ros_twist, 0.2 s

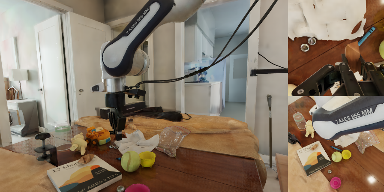R 626 159 82, -3 1 -100, -91 41 4, 22. Camera 200 554 297, 60 -80 -11, -80 -60 -3

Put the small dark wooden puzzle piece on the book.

twist: {linear: {x: -0.030, y: 0.137, z: -0.010}, angular: {x: -0.01, y: 0.00, z: -0.23}}
gripper: {position: 0.000}
